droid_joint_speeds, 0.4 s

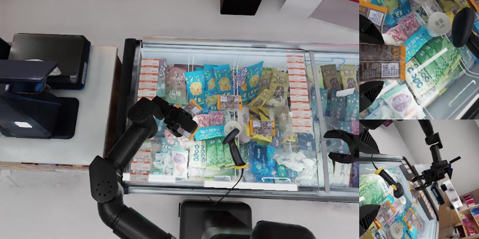R joints -19 -90 30 -98 -84 14 76, 386 -297 191, 8 98 -19, 88 -16 -45, 86. L joints -90 59 -97 -88 17 -10 -74, 461 235 41, -11 -37 -92, -84 54 -11, 66. Camera 237 247 1078, 24 1 -97, 4 -100 0

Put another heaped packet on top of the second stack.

[0.00, 0.00, 0.00, 0.00, 0.00, 0.00, 0.00, 0.09, -0.06, -0.56, 0.10, 0.20, 0.33, 0.90, 0.11, 0.41]
